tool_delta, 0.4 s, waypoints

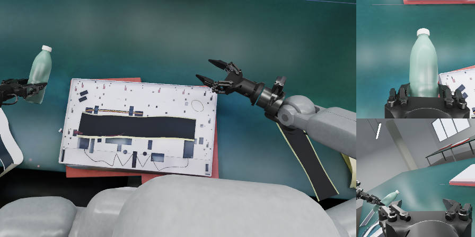R 81 782 344, -86 12 49, 50 42 76, 89. L -499 896 339, 27 80 54, 95 -13 -28, 59. Camera 1073, 0 97 22, 100 0 0

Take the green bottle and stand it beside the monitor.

R500500500500500500501 L562652519464522533460
